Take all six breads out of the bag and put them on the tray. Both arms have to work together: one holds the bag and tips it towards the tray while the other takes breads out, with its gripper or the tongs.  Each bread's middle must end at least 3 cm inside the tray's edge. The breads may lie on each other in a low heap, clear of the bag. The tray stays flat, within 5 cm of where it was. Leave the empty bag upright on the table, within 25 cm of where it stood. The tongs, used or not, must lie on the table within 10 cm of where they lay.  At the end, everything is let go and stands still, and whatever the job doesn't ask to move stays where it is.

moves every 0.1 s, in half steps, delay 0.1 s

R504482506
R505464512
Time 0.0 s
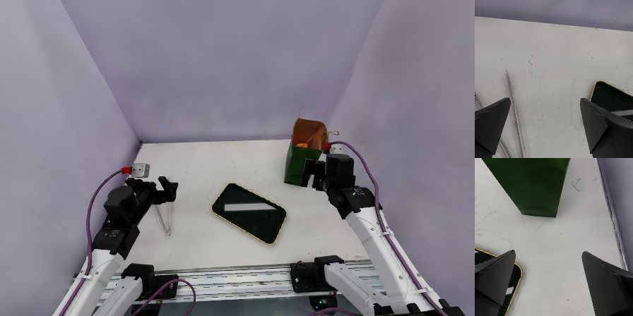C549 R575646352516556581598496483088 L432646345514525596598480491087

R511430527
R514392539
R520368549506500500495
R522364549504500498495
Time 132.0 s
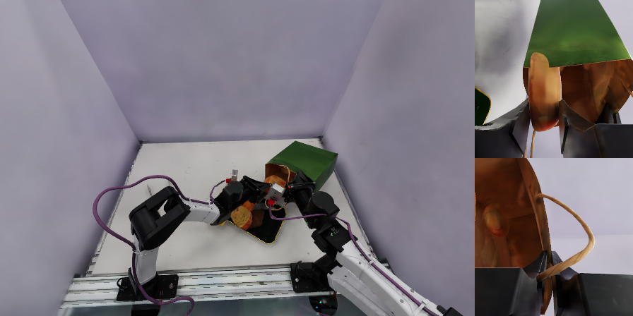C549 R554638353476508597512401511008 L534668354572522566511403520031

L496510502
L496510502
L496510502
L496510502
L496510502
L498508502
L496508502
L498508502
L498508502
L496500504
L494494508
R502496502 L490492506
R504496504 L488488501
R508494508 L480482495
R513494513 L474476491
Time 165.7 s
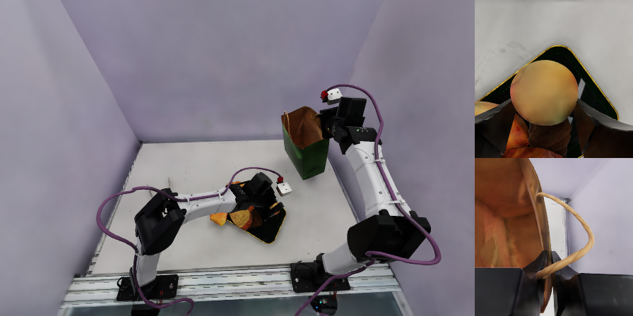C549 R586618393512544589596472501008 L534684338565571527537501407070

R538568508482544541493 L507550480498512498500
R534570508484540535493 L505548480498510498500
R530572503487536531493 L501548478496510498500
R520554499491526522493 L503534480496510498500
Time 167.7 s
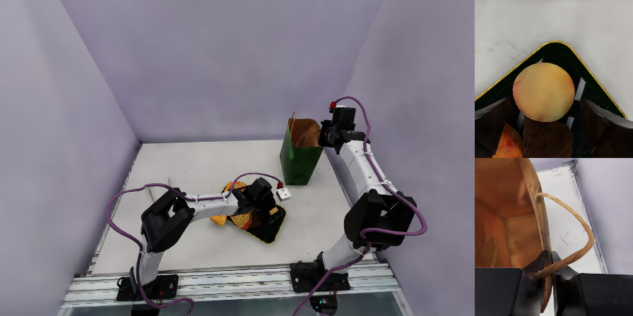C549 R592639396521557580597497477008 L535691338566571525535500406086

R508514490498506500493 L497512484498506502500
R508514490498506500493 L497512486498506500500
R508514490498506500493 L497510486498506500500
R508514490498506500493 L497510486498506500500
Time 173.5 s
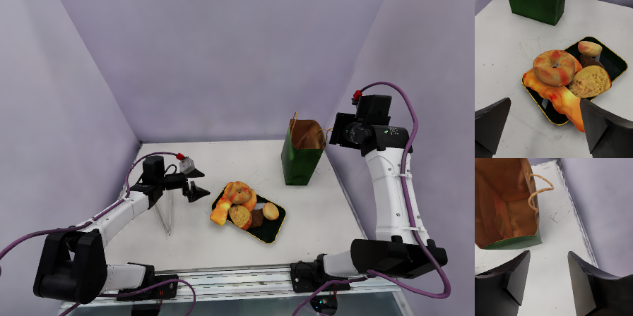C549 R592614371525557578596496472051 L470655351591525533535496406086

R487498485500494500500 L492490494
R487498485500494500500 L490490496
R486496493500494500500 L490488496
R488498501500494500500 L490488496
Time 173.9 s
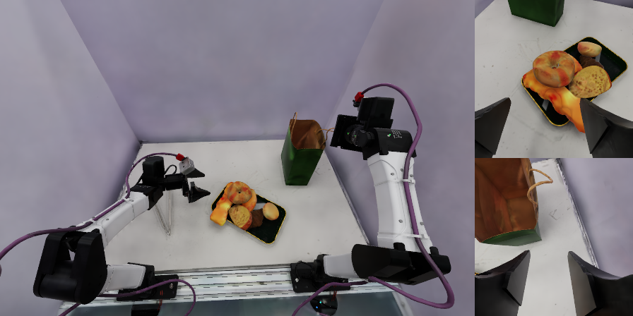C549 R591613368525557578596496472051 L470655351591525533535497406086

R488502505500494502500 L490488496
R490502508 L490488496
R490502508500494502500 L490488496
R488502507500494500500 L492490496
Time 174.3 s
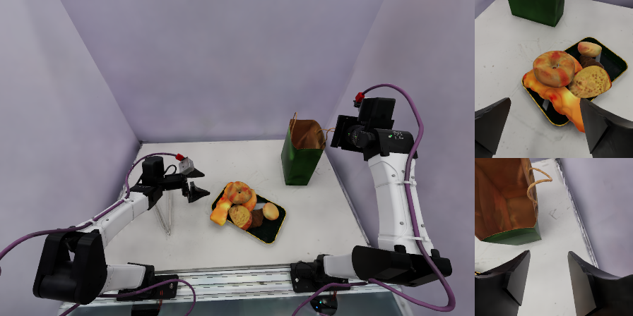C549 R591613367525557578596496472051 L469655350591524533535497406086

R488500509500494500500 L496494496
R488500507500494502500
R490498508
R490500508
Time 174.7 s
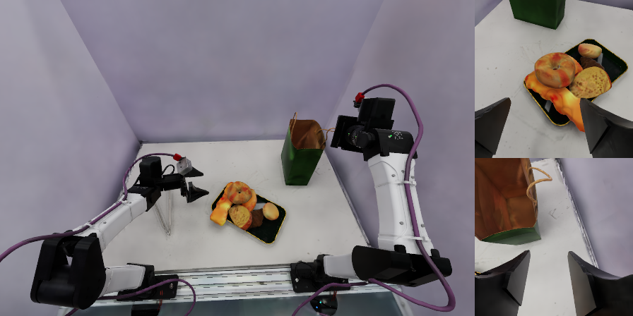C549 R591613367525557578596496472051 L469653350591523534535499406086

R488498509500494500500
R488498509500494500500
R488498509500494502500
R490498510502494502500
R490496510502494502500
R487496511502494502500
R487496511502494502500
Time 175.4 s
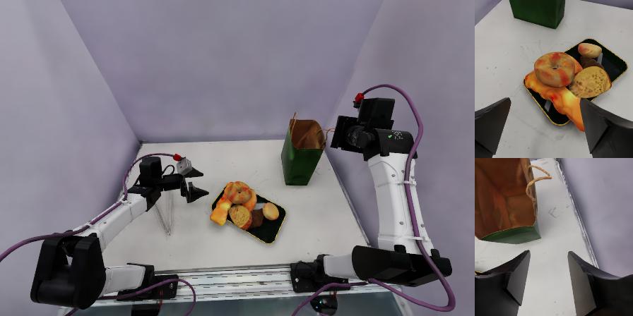C549 R591613367525558578596496472051 L469654350591523534535499406086

R487496511502494502500
R487496511502494500500
R487496511502494500500
R489496512502494500500
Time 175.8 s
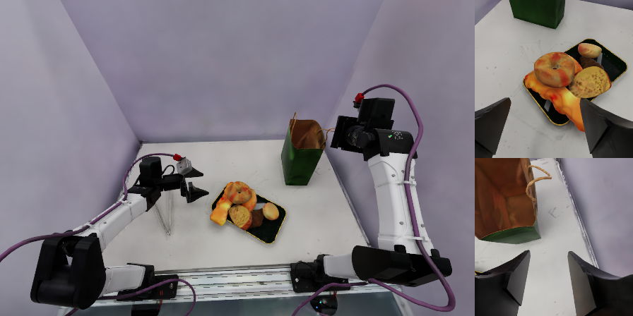C549 R591613367525558578596496472051 L469654350591523534535498406086

R492496510
R492496510502494502500
R492496510
R492496510
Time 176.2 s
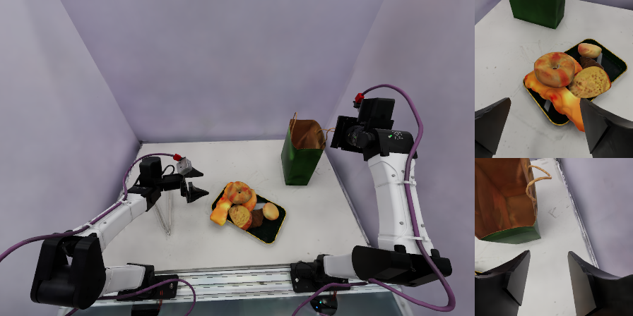C549 R591613367525558578596496472051 L469654350591523534535498406086

R487496511502494500500
R487496511502494500500
R487496511502494502500
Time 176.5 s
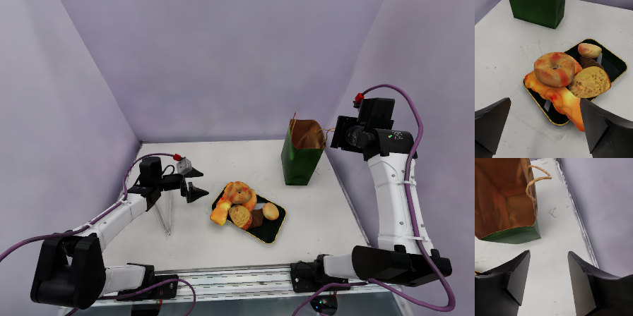C549 R591613367525558578596496472051 L469654350591523534535498406086

R492496510
R492496510
R492496510502494500500
R489496512502494500500
R489496512502494502500
R489496512502494502500
R492496510
done
